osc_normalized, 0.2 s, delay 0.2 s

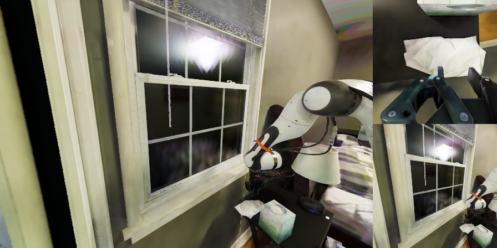R 428 -290 118, -1 1 -100, 38 93 1, 44. Camera 217 514 706, 70 -69 -20, -70 -71 0

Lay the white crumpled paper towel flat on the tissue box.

[0.004, -0.003, 0.001, -0.006, -0.004, -0.002, -0.01]
